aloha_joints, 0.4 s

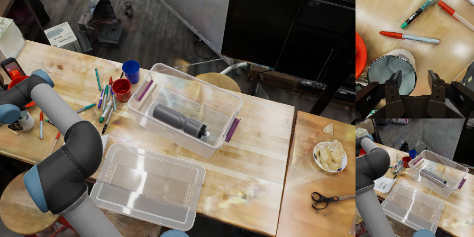R joints -122 -38 51 -104 -90 113, 319 766 88, 0 0 -100, -82 -57 0, 45. Camera -116 -39 1270, 46 12 -88, 26 -97 0
[-2.129, -0.657, 0.890, -1.809, -1.568, 1.976, 0.53]

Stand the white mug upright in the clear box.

[-2.132, -0.657, 0.893, -1.811, -1.569, 1.974, 0.53]
